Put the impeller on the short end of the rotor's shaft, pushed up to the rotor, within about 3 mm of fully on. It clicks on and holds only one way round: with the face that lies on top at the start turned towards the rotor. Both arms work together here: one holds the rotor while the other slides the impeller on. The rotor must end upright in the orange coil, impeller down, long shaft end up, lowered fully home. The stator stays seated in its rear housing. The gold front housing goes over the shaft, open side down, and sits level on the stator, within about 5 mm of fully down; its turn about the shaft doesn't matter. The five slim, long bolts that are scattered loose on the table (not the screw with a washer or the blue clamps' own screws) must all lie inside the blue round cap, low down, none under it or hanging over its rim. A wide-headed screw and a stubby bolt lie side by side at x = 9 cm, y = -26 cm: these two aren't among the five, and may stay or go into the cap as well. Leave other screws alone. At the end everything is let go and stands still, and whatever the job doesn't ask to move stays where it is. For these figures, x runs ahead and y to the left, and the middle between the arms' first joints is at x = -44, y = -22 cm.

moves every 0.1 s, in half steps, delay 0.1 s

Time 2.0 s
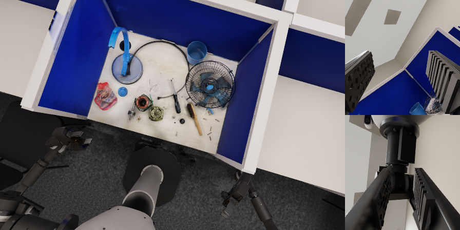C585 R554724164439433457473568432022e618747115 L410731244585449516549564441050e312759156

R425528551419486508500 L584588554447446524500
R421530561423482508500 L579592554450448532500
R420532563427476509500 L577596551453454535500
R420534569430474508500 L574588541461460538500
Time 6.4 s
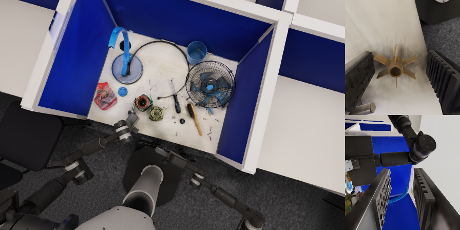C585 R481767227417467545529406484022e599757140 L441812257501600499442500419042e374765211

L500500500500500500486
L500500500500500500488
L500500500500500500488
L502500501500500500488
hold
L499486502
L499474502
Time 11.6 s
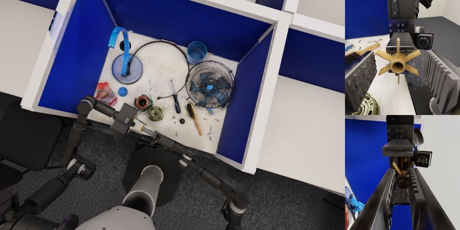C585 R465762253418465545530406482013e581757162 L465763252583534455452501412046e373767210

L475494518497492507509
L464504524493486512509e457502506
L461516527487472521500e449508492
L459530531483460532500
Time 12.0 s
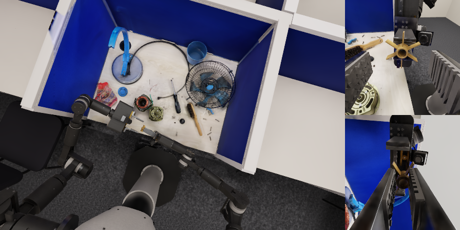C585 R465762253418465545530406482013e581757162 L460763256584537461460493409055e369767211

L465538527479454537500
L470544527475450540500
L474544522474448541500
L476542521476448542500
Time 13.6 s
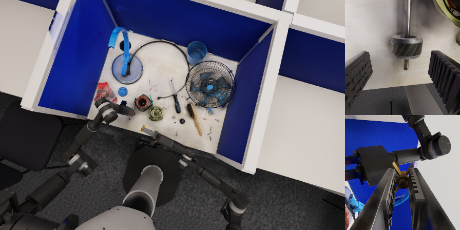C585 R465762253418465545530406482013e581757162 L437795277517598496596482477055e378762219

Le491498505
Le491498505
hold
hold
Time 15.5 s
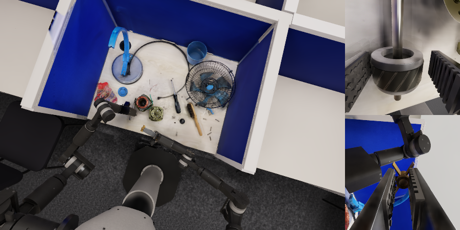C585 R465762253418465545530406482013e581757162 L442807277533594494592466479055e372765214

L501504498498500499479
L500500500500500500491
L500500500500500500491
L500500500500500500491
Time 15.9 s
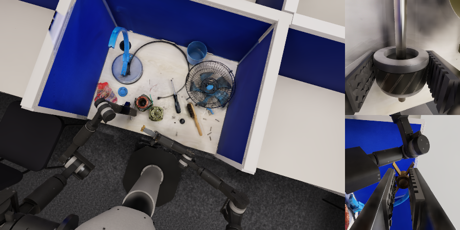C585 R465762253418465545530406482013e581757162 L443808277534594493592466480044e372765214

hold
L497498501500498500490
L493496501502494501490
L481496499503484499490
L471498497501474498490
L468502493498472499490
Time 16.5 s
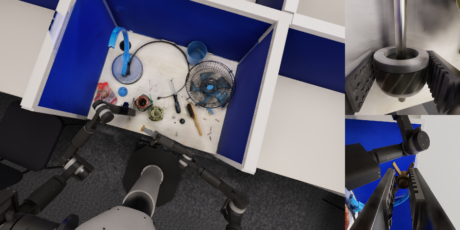C585 R465762253418465545530406482013e581757162 L440808277534594497593466487044e370766211

L469502492498474499490e475512472
L478502495500484500490e476508484
L484504498502492501490
L494502498500496500514
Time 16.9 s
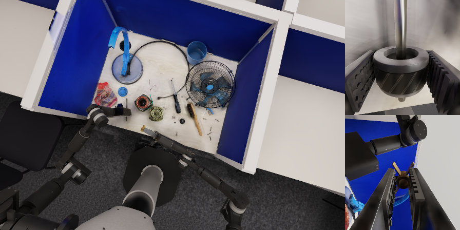C585 R465762253418465545530406482013e581757162 L434808276535594502594465503044e366769206

L499500497500498500512
hold
hold
hold
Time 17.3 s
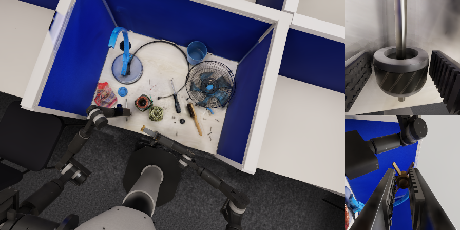C585 R465762253418465545530406482013e581757162 L434808276535594503594465504056e366768207

hold
L499496513492504503500
L499492523485508505500
L499478549476512505500
L500472563468516509500
L502472559477510508478
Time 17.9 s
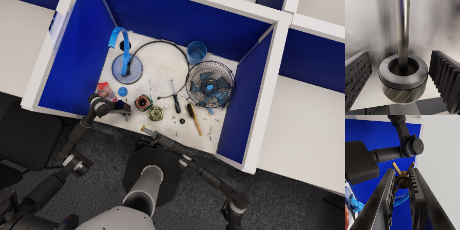C585 R465762253418465545530406482013e581757162 L433808279531594489595469503056e369765216

L502478544485506505478
L502488522493504501492
L503494510
hold
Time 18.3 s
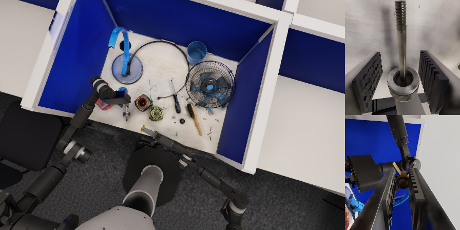C585 R465762253418465545530406482013e581757162 L432804288525593475597474501035e374755233

hold
hold
L499504497510496502491
L497510497518492503491
L503522486521492502500
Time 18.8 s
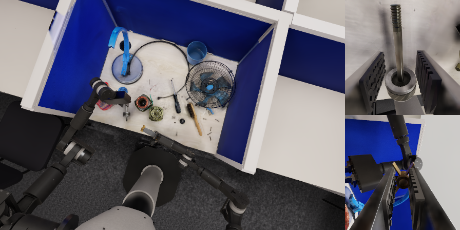C585 R465762253418465545530406482013e581757162 L433804289526594480596474501028e374756230

L511528483522492500500
L509526484511496500500
L503522488
L502512496498500499473
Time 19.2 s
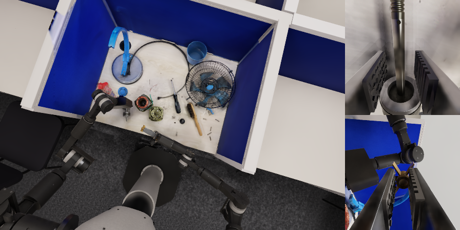C585 R465762253418465545530406482013e581757162 L434809286526596492597474503027e371762222

L498504499498500499473
L500500500500500500490
L500500500500500500493
L500500500500500500493e491498505
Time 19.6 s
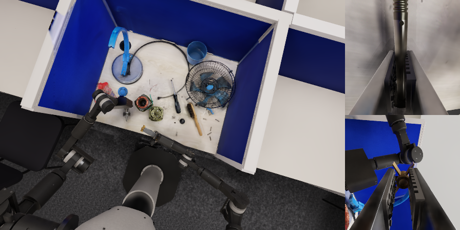C585 R465762253418465545530406482013e581757162 L434810286526596492597474503008e371762222

L500500500500500500493
hold
hold
hold
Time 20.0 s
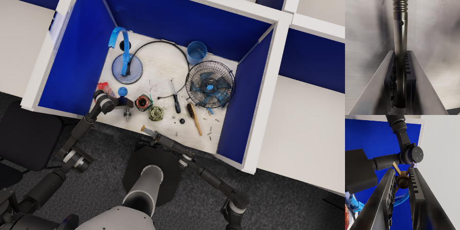C585 R465762253418465545530406482013e581757162 L435810286527596491596474503008e371762222

hold
hold
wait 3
L499488502
L498476506
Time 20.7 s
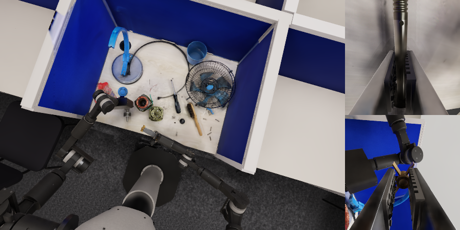C585 R465762253418465545530406482013e581757162 L435810286527596491596474503008e371762222

L496462505503496499493
L494450504504494500493
L497436490509484499493
L502422479514474497493
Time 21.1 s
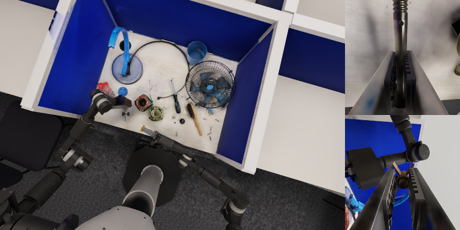C585 R465762253418465545530406482013e581757162 L434800286526596495596474507008e371761222

L504412469519464495493
L505404467526454495493
L504402463528450496493
L505402461526450495493e527508466
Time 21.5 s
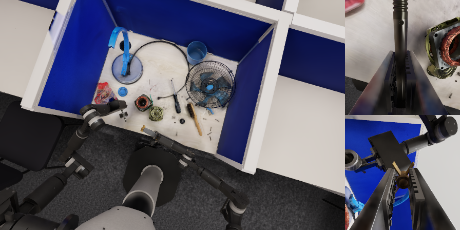C585 R465762253418465545530406482013e581757162 L432780282525595520589469533008e374765214

L505400461526450493493e533500477
L502398464528450496493
L513410464524458495493
L521422470524464495493
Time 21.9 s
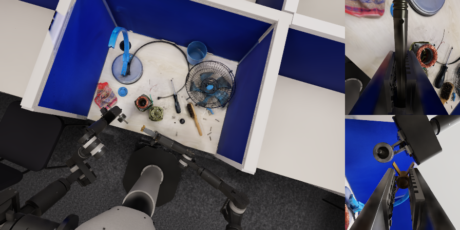C585 R465762253418465545530406482013e581757162 L431760275514588546570459558008e381765209

L524452473516474498493
L530478475507486499493
L521496485e504494512
L516504492e488496519
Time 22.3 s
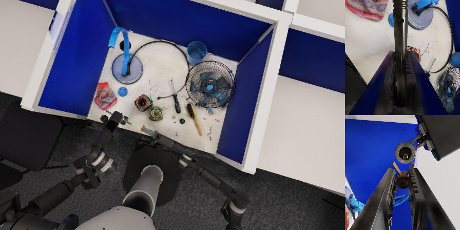C585 R465762253418465545530406482013e581757162 L435750269507582556558451565008e389763207

L504502500
hold
hold
hold
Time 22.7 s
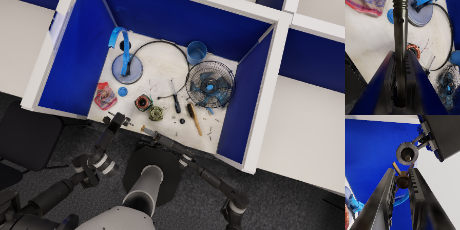C585 R465762253418465545530406482013e581757162 L437751268507582556558451565008e389763209

R494496498
R489494495
R484488496
R479482498
R481482505
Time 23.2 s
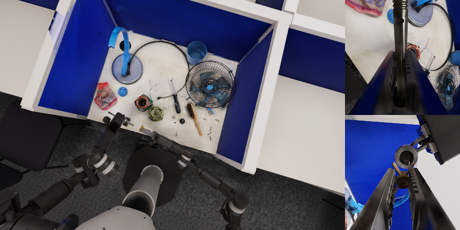C585 R463761253418465545530406482013e580757162 L437751268507582556558451565008e389763209

R480486511
R485490509
R490494504
R497498503
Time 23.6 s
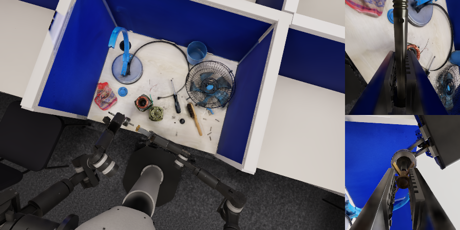C585 R459758253418464545531407482013e578757163 L437751268507582556558451565008e389763209

R499498502
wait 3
R497500501
R497498503
R497498503
R495498502
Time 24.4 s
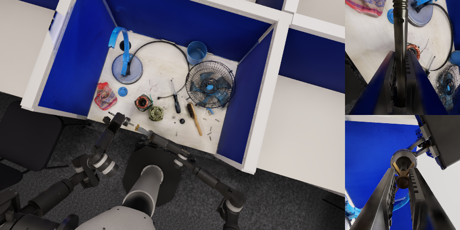C585 R458758254418464545531407482013e577757164 L437751268507582556558451565008e389763209

R495498502
R497498503
R497498503
R497498503
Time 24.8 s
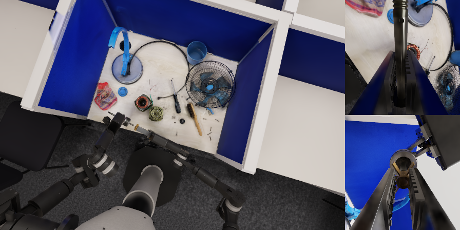C585 R457758254418464545531407482013e577757164 L437751268507582556558451565008e389763209

R497498501
R497498501
R495496502
R497498503
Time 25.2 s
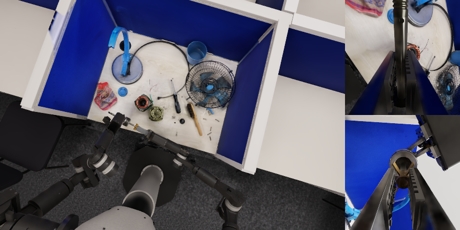C585 R457757255418465545531406482013e576757165 L437751268507582556558451565008e389763209

R497498503
R495498502
R495498502
R497500503
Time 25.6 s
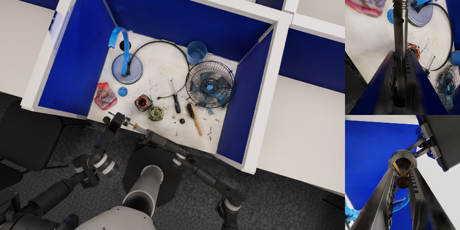C585 R456757255418464545531407482013e575757165 L437751268507582556558451565008e389763209

R497498501
R496498500
R495498502
R497498503
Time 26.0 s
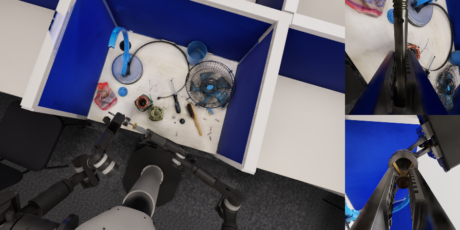C585 R455756256418465545531406482013e575757166 L437751268507582556558451565008e389763209

R497498503
R495498502
R495498502
hold
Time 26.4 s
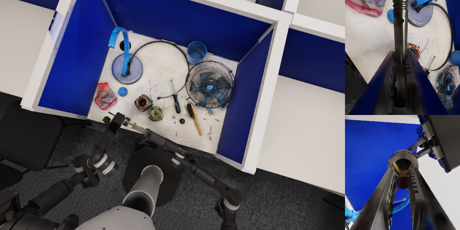C585 R454756256418465545531406482013e574757166 L437751268507582556558451565008e389763209

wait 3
R497500501
R495498502
R489494506
R484492508
